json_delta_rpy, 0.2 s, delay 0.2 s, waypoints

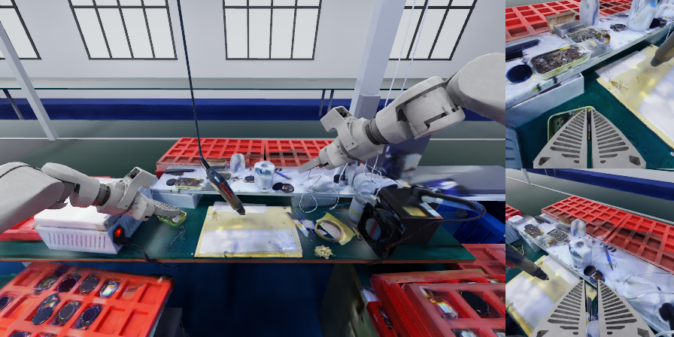R 589 -138 216, 58 40 -71, 57 -82 0, 19. L 579 290 48, 53 -46 -71, -64 -77 1, 4. Base. Camera 42 23 539, 86 0 -51, 0 -100 0

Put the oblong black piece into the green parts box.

{"right": {"position": {"x": 1.0, "y": 0.5, "z": -0.9}, "rotation": {"roll": -0.3, "pitch": 0.3, "yaw": 0.5}, "grip": 0.18}, "left": {"position": {"x": 1.4, "y": 2.9, "z": -5.3}, "rotation": {"roll": 0.2, "pitch": 0.0, "yaw": 0.0}, "grip": 0.00}}
